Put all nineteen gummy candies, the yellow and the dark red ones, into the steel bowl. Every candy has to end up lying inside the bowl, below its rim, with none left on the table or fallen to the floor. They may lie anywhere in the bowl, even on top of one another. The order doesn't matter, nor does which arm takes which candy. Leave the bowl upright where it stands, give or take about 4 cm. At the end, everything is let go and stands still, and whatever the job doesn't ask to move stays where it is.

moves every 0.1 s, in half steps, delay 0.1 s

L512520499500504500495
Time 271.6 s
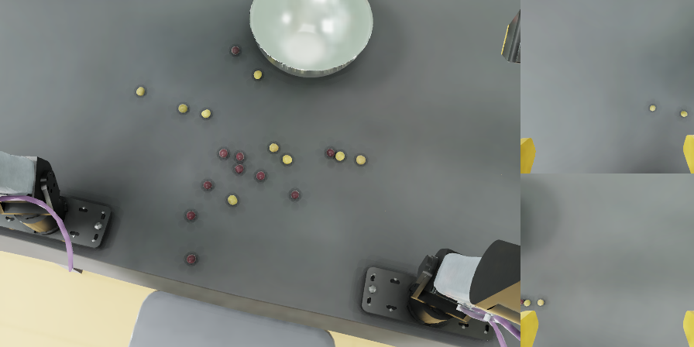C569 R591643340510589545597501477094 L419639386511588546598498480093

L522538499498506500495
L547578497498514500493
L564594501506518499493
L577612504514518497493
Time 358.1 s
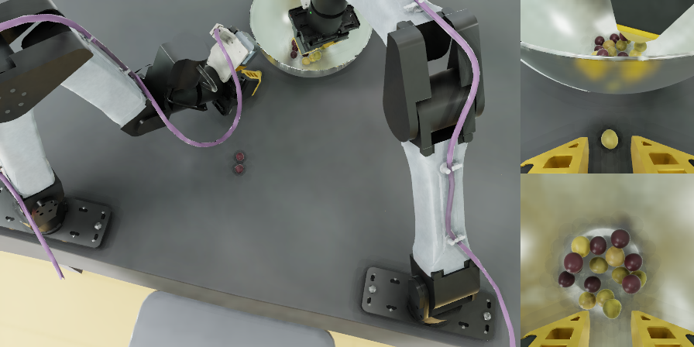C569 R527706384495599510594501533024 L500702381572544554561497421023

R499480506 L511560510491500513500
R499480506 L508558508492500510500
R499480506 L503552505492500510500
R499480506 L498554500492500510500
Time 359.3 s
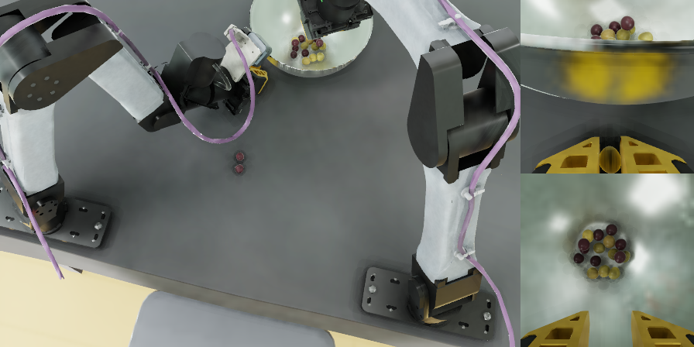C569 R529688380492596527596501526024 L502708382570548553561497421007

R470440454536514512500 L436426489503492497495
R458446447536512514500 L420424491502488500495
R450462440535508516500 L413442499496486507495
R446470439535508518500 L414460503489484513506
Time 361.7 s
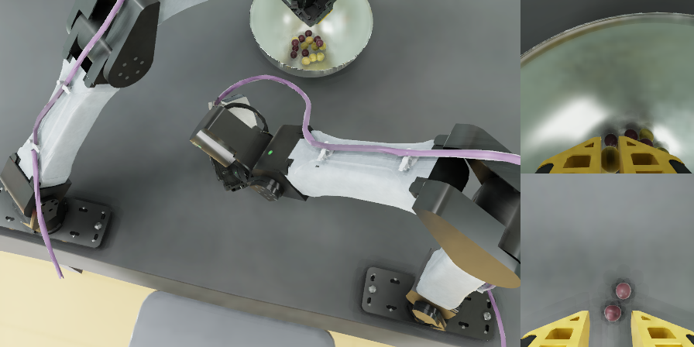C569 R492707330476587543592507538024 L528697407539587530563498422006

R495524505 L479548482487502515500
R495522505 L479548482487502515500
R497520503 L480542484489502515500
R499512502 L485528487492502510500
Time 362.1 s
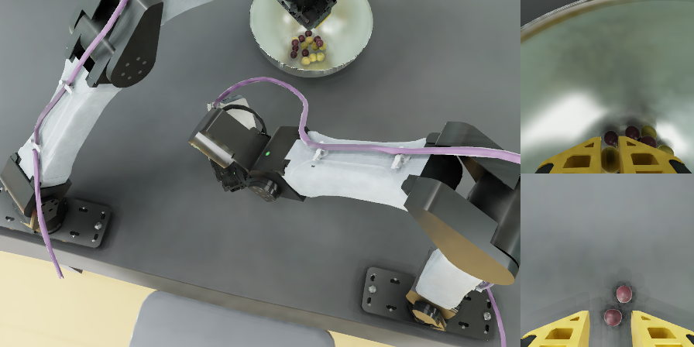C569 R492709331477587543592505538024 L527702406535590526563498422006

R499504502 L492510494495502505500
hold
hold
hold
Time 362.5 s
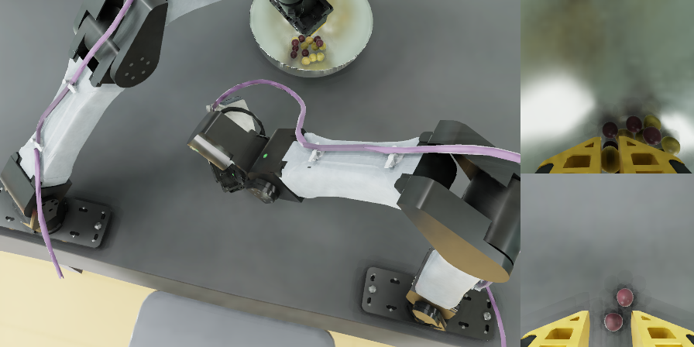C569 R492710331477587545593505537024 L526703405534591524562498421006

hold
hold
R501514494497498497500 L500492502501500498518
R503528489496498493500 L502482501503500497518
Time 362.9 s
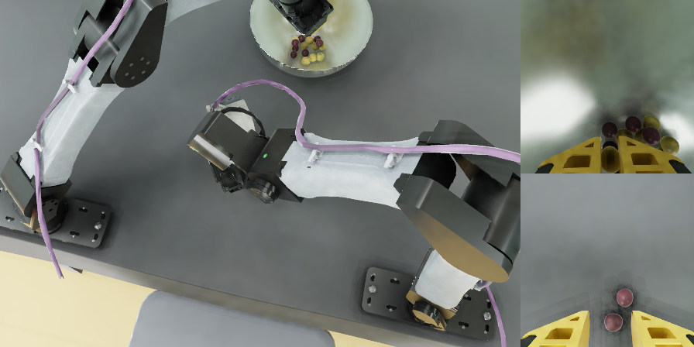C569 R492710331477587544593505537024 L526703404534591524562498421012

R505536486493498489500 L502482501503500497511
R507538488493498489500 L502482501
R510532491493500489500 L500482502
R511530493496500491500 L500482502
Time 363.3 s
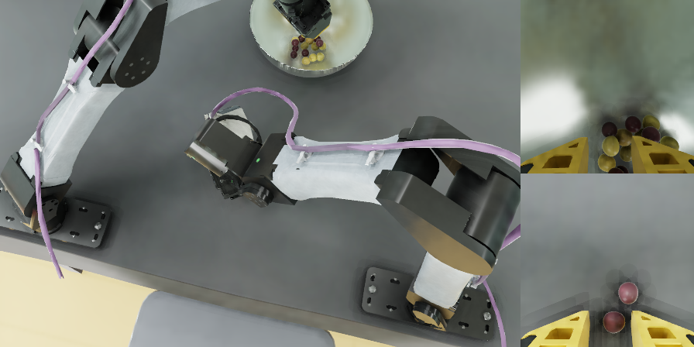C569 R493716329482589541592501538024 L526703404534591524562498421023

R508526492496500491500 L500484502
R510532491493498489500 L500484502
R514534488491498490495 L498470499503500495500
R516536488489498488495 L494456493505500495500
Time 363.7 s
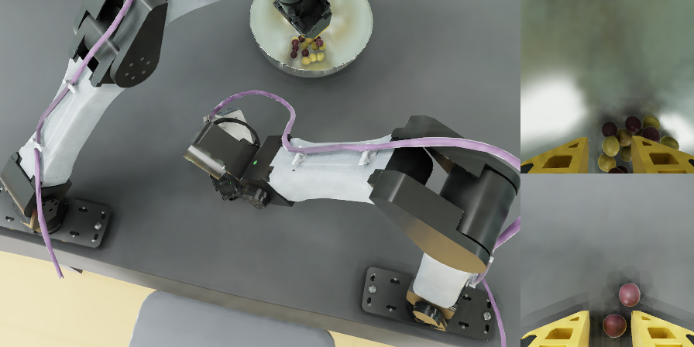C569 R492716330482588543592501538022 L526703404534591524562498421023

R518534487489498488493 L484428483508500490500
R519532487489500488493 L473402476509500487500
R524518488492500492493 L458386471513498485500
R530506488492502494494 L450380471514496482500
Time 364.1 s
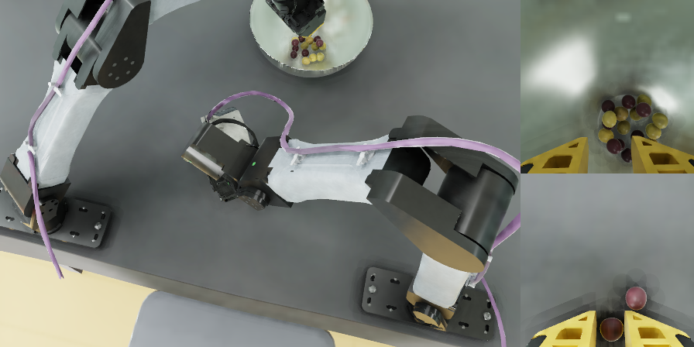C569 R491716330481588543592501539012 L522692401536590526562498421023

R547472499496504501495 L428396466513494485500
R564440507500508508495 L418412467513492485500
R592404529506514515495 L405436464511490487500
R595374553512518522495 L398450463511488487500
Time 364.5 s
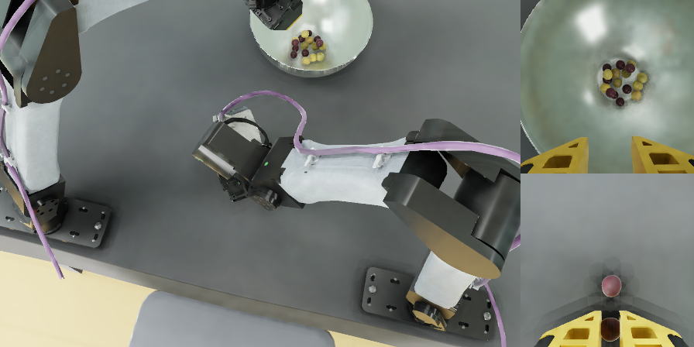C569 R498711331481587546594504533008 L508678392540587530562498422023

R606374569513518518495 L404470454509490487500
R613390573509518510506 L412482443510492489500
R612414579500514498500 L433502428508498490500
R601420591497510495500 L449516418506504492500
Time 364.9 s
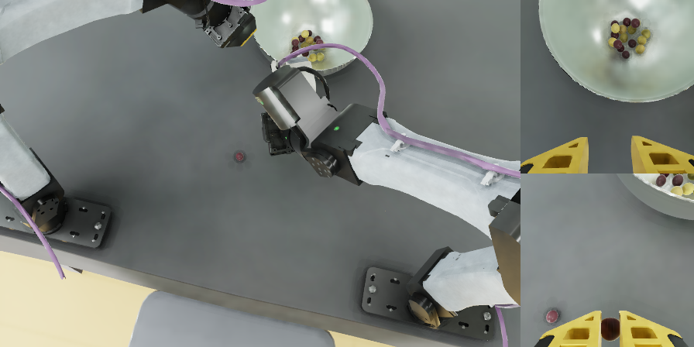C569 R516695346483581556598509517008 L491675380541585532564498423023

R570426608492502494500 L479532406505514495500
R550446618487496491500 L503542396501522496500
R522496614474484486500 L530554396498528500500
R505530606467476483500 L543562399497530505500
